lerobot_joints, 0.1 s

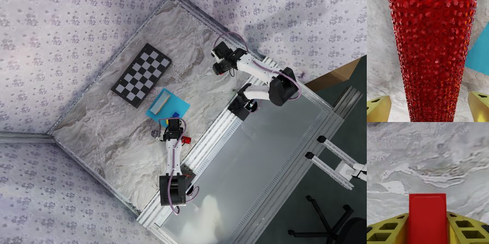R joints -9 69 39 -47 3 12, 215 -348 64, 21 -10 -97, -36 -93 1, 30. L joints -51 91 47 -46 1 -79, 156 121 20, -1 0 -100, 50 -86 0, 75. Camera 113 105 1087, 7 -8 -99, -78 -63 0
{"right_j1.pos": -8.6, "right_j2.pos": 68.7, "right_j3.pos": 38.6, "right_j4.pos": -46.9, "right_j5.pos": 3.2, "right_j6.pos": 11.5, "right_grip.pos": 32, "left_j1.pos": -50.6, "left_j2.pos": 90.5, "left_j3.pos": 46.8, "left_j4.pos": -46.1, "left_j5.pos": 0.8, "left_j6.pos": -79.0, "left_grip.pos": 81}

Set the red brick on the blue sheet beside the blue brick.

{"right_j1.pos": -0.5, "right_j2.pos": 70.7, "right_j3.pos": 40.9, "right_j4.pos": -43.9, "right_j5.pos": -3.5, "right_j6.pos": -2.2, "right_grip.pos": 0, "left_j1.pos": -50.6, "left_j2.pos": 90.5, "left_j3.pos": 46.8, "left_j4.pos": -46.1, "left_j5.pos": 0.8, "left_j6.pos": -79.0, "left_grip.pos": 81}
